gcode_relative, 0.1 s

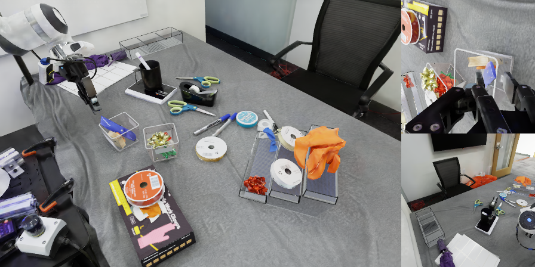R 362 71 120, 3 -71 -71, -10 70 -70, 30. Camera 234 -709 631, 42 61 -67, 80 -60 -4

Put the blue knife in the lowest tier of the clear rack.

G91 G1 X0.4 Y-2.0 Z-2.3 A0.0 B0.0 C0.0 S30.2
